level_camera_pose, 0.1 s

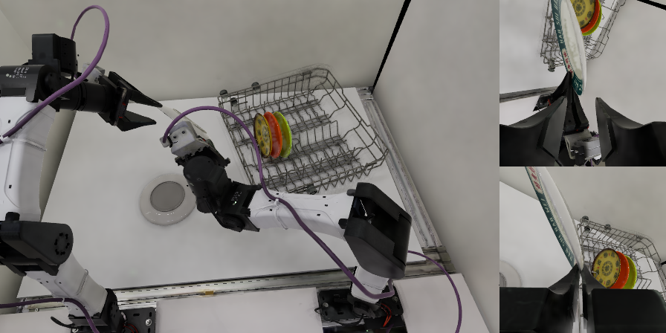R -112 573 456, -23 5 97, 87 -44 23, 3. L -227 483 473, 59 65 48, 42 -75 50, 39. Camera 846, -2 83 56, 100 2 0
R472643364477505597587456523003 L443621368559565548542425550039

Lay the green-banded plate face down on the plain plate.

R472643364477505597587456523000 L446623370562558553537419545040
